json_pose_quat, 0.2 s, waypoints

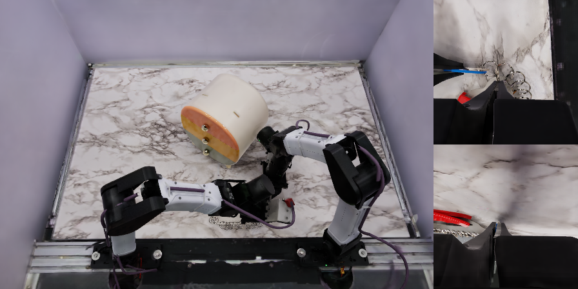R 173 -123 14, -27 20 -94, -17 -97 -16, 3. L 112 -98 28, 0 -62 -78, -98 15 -12, 3. Camera -164 38 965, 49 0 -87, -1 -100 0
{"right": {"position": [0.173, -0.123, 0.014], "rotation": [0.093, -0.983, 0.071, 0.142], "gripper": 0.003}, "left": {"position": [0.112, -0.098, 0.028], "rotation": [0.209, 0.601, -0.728, 0.254], "gripper": 0.003}}

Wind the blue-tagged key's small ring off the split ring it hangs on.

{"right": {"position": [0.173, -0.122, 0.013], "rotation": [0.094, -0.984, 0.068, 0.138], "gripper": 0.000}, "left": {"position": [0.111, -0.097, 0.029], "rotation": [0.255, 0.585, -0.715, 0.286], "gripper": 0.000}}
